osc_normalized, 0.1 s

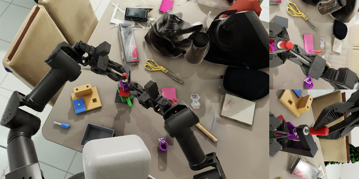R 526 -5 135, 60 67 -44, 75 -67 1, 4. L 537 23 219, -5 -75 -65, -100 7 0, 19. Camera 32 -48 1164, 42 2 -91, 7 -100 1

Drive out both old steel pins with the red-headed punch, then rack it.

[0.000, 0.000, 0.000, 0.000, 0.000, 0.000, 1.00, -0.002, 0.001, 0.042, 0.000, 0.000, 0.000, 1.00]
